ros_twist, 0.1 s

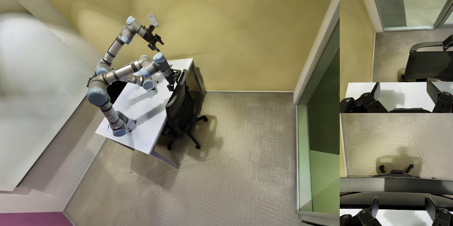R 550 72 221, -1 0 -100, 2 -100 0, 87. L 373 344 425, 49 2 -87, 1 -100 -1, 87. Camera 1159 -544 970, -56 37 -74, 82 38 -42

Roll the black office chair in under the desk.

right_twist: {linear: {x: 0.000, y: 0.002, z: 0.051}, angular: {x: 0.00, y: 0.00, z: 0.00}}
right_gripper: {position: 0.088}
left_twist: {linear: {x: 0.000, y: 0.000, z: 0.000}, angular: {x: 0.00, y: 0.00, z: 0.00}}
left_gripper: {position: 0.088}
